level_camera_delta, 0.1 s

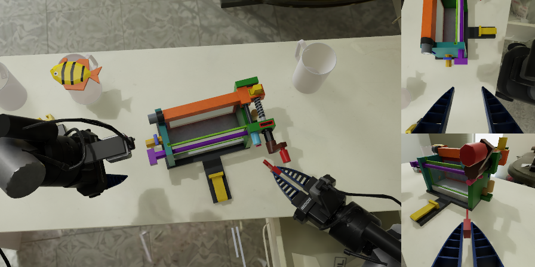R 179 1076 219, -72 26 64, 67 1 74, 11. L -166 943 208, 48 87 14, 27 0 -96, 45. Camera 1125, 0 96 28, 100 0 0

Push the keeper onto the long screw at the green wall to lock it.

R501498502496501500489 L500500500500500500501
